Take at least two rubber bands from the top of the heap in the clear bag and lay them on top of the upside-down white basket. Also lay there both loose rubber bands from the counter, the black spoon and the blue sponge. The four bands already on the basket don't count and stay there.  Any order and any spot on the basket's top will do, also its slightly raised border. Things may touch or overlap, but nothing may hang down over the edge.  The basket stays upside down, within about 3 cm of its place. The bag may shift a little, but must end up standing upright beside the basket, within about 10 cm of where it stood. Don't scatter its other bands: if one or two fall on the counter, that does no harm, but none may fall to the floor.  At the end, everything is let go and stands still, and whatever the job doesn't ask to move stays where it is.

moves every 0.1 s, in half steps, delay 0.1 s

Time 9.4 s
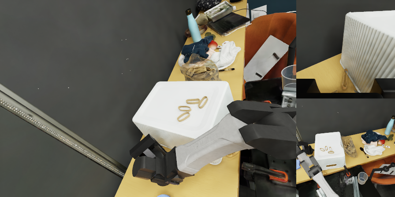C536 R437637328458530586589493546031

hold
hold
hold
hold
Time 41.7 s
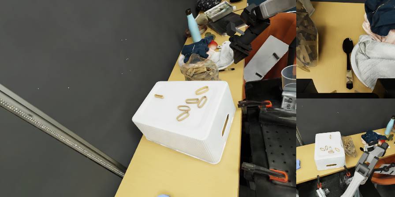C536 R557634420428565523532502595035

R508506516500502500500
R507502508
R506498504
R504496505
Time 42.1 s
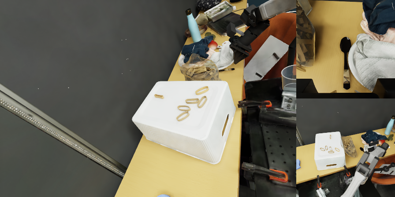C536 R558635422428565523532501595035

R504496505
R504496505
R505498503
R504500499
R503504497
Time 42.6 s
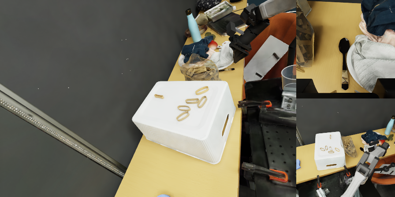C536 R558634423428565524532501595035

R501504497
hold
hold
hold
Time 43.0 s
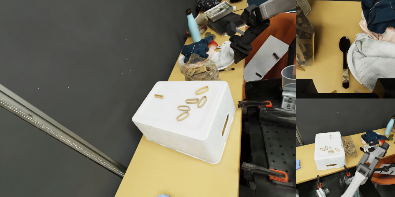C536 R558635422428566523532502595035

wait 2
R485516505503496501500
R473532509
R473534509
R472536510
R467530509503496501500
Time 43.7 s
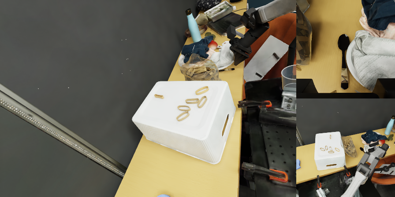C536 R558639423428566523532503595035

R466524511504496501500
R472514511
R478512509
R480510509
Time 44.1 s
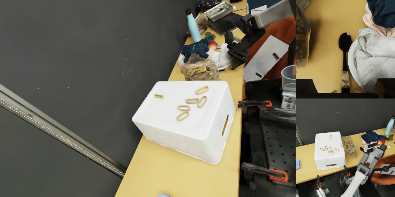C536 R555644423428566521530503595035

R480512511
R480514509
R479516507
R477514508
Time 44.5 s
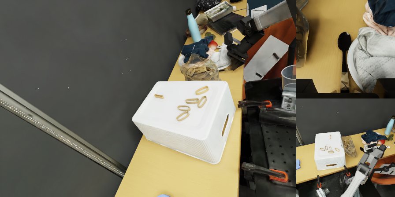C536 R554646424428566521531503595035

R480512509
R481510506
R483508506
R485508505
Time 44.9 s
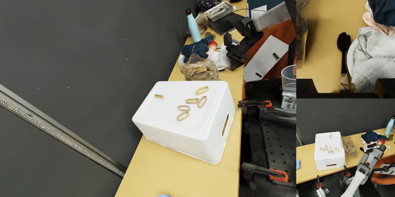C536 R553646424427565522531503595035

R483510506
R483510506
R484508503
R487508500
R491508499
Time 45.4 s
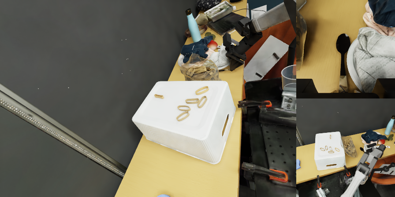C536 R552646425427565523531501595035

R495508497
R496508495
R496508495
R496508495
R496508495
R496508495
R496508495
R499508496
R498508494
R496508495
R498508494498498501466
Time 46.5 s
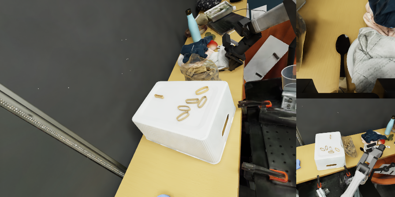C536 R552646426428565523531501595035

R499508496498498501466
R499508490496498499480
R503508489494500500485
R507508489494500500485
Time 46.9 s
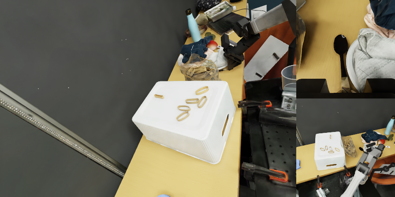C536 R550646426427565524530499595016

R509506491494500500485
R509484484
R507462477494502500490
R501436470494502500490
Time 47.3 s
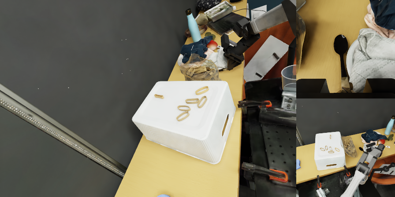C536 R550646426427565524530499595016

R495412466494504500490
R486386471500508500490
R477362482507510502490
R473344494514512504490
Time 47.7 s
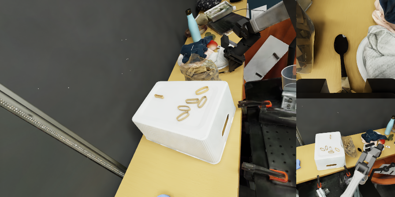C536 R549644419428567518531507595016

R472338503518512504490
R477344499518514504490
R478354492516516505490
R478362486515516506490
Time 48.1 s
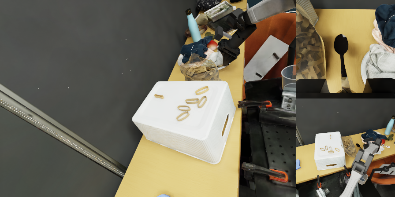C536 R543629417428566522533505594016

R477360487515516506490
R475358489517516507490
R475354487519516506490
R477356480519516506490
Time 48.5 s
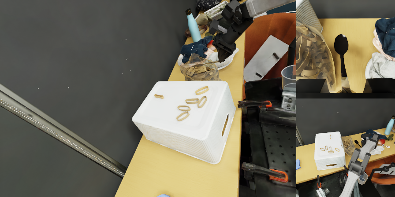C536 R538617413429565526538504593016

R478356478517516507490
R478360473518516509490
R480364471517516507490
R480366466517516507490
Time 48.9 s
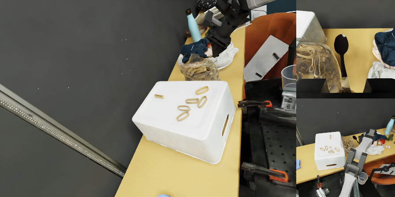C536 R533605408429563531541502591016

R478366465517516507490
R478368461515516508490
R477372457515516508490
R477374455515516508490
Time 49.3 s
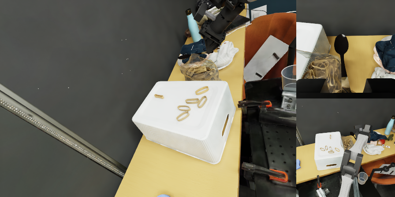C536 R526594403430562536545499589016

R473374452518516509490
R470380449518516509490
R467384446517516507490
R464400442515514506490
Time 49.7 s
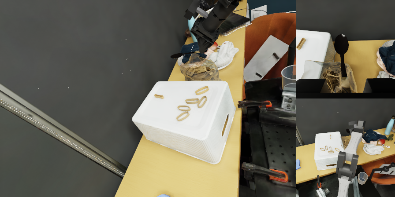C536 R519585395431561539548497588016

R462414443513514506490
R462424443511514507490
R463426445511514507490
R465432444511514507490
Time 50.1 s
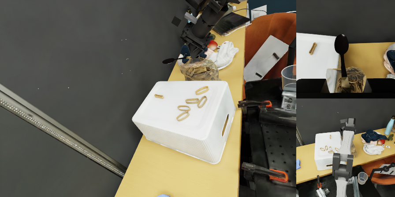C536 R508582385433562541549495587016

R465440444511514507490
R465448444509514508490
R467454446509514508490
R466458450509512508490
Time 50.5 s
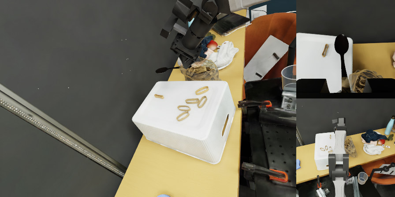C536 R499583374436565541549494587016

R466460454509512509490
R462470462509512509490
R460484467508512510490
R465502495503514509490
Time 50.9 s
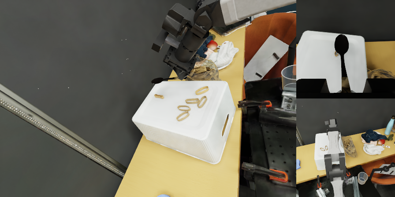C536 R491586364438567541549493587016

R468520519499514511490
R480532549495514510490
R494530563496514512490
R500504557498512513490
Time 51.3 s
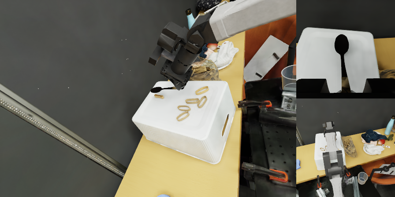C536 R486596363441570540552495586016

R499492549503508516490
R493486536504504518490
R489490531504504518490
R490494527503502516490
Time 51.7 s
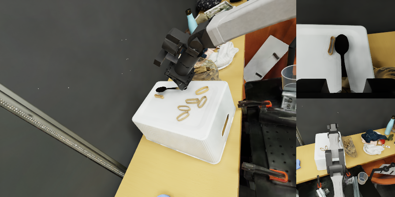C536 R488602369442571541555497583016

R491494524505504515490
R493488523505504515490
R495482523507504515490
R498484520504504511490
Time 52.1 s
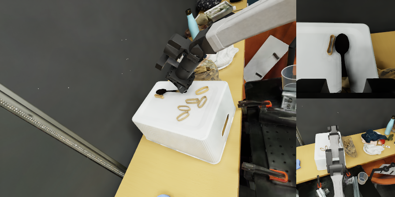C536 R486606370441570540555498584016

R500488519504504511490
R500492519503504509490
R501492516503504508490
R503488516503504508490
